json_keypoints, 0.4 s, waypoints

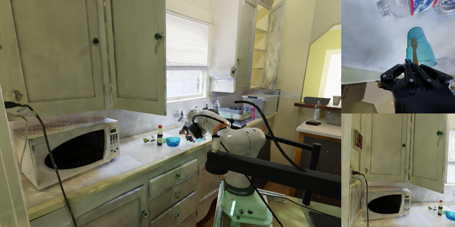R 311 -780 -49, -52 -52 -67, 71 -71 0, 8. Camera 8 795 549, 37 -90 -21, -93 -38 0
{"arm": {"points": [374.1, -717.5, 31.2, 301.4, -770.4, -49.5, 321.1, -790.2, -49.4]}}

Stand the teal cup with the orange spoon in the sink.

{"arm": {"points": [373.5, -715.5, 35.7, 292.4, -760.1, -45.0, 328.9, -796.8, -44.8]}}
